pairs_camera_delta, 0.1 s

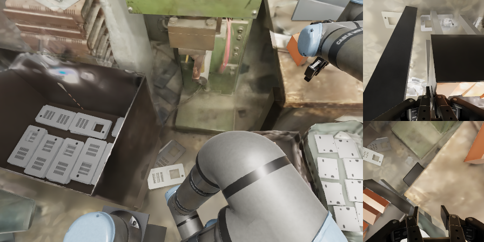R 491 -172 791, 6 46 89, 80 -55 23, 43. L 306 401 740, 70 34 63, 1 -88 47, 6. Camera 762, -7 -46 -88

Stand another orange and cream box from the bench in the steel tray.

R: position x=+27 y=-98 z=+45 rotation rx=+0.6 ry=+7.7 rz=+14.5 grip=+13 | L: position x=+0 y=+0 z=+0 grip=-6
